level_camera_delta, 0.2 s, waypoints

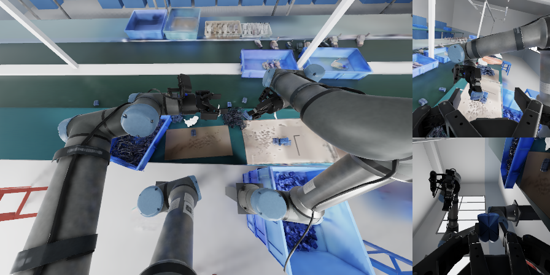R 200 490 311, -91 -1 -42, 0 100 0, 35. L 63 367 290, 97 18 15, 20 -26 -95, 87. Camera 759, -2 93 37, 100 2 0

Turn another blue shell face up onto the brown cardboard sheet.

R500500500500500500465 L539494495511499480500
